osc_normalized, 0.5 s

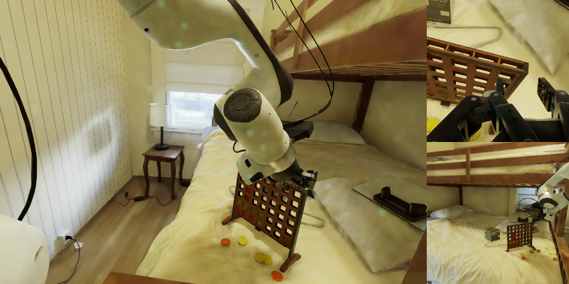R 590 -233 361, 67 -25 -70, -15 -97 21, 44. Camera 30 -280 641, 83 47 -30, 51 -86 5

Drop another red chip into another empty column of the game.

[-0.168, 0.032, -0.123, -0.299, 0.295, 0.401, -0.01]
